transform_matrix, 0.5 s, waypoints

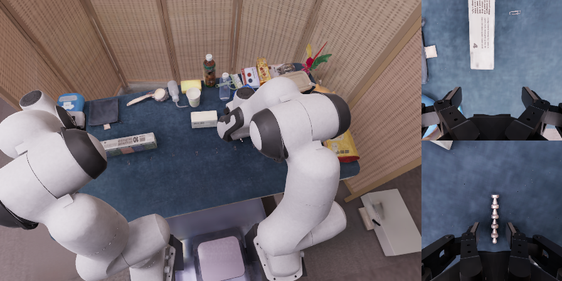R 479 -173 30, 0 -1 -100, 39 -92 1, 38. L 446 516 159, 2 -1 -100, -99 -11 -2, 85. Camera -83 4 1101, 46 -3 -89, -10 -99 -2
right matrix: 0.920 0.391 -0.003 0.479 0.391 -0.920 -0.013 -0.173 -0.007 0.011 -1.000 0.030; gripper: 0.038
left matrix: 0.106 -0.994 0.017 0.446 -0.994 -0.106 -0.006 0.516 0.008 -0.017 -1.000 0.159; gripper: 0.085

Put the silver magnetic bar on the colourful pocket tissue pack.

right matrix: 0.920 0.392 0.004 0.488 0.392 -0.920 -0.006 -0.173 0.001 0.007 -1.000 0.021
left matrix: 0.098 -0.995 -0.010 0.437 -0.995 -0.098 0.000 0.522 -0.001 0.010 -1.000 0.163
